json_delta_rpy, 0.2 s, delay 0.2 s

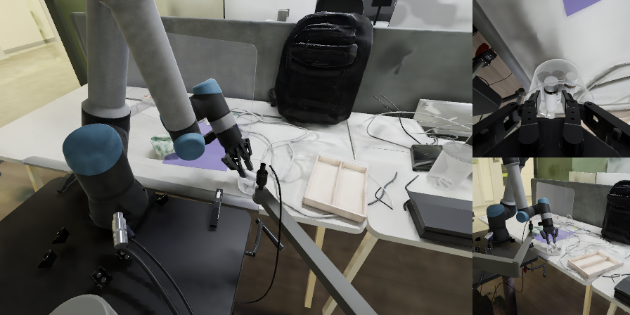R 233 -311 74, -16 -48 -86, 95 -32 0, 34. Camera -342 -419 596, 76 19 -63, 24 -97 0

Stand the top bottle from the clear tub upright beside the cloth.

{"arm": {"position": {"x": -0.6, "y": 0.0, "z": -0.3}, "grip": 0.36}}
